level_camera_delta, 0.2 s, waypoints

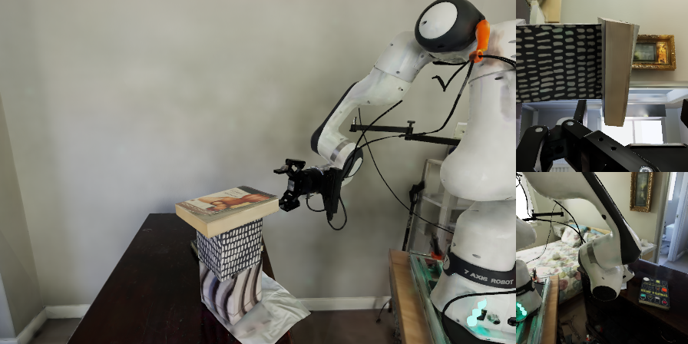R 54 235 678, -76 -3 -65, 3 -100 1, 88. Camera 522, 1 27 96, 100 -5 0

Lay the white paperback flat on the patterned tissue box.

R509497496499500498500
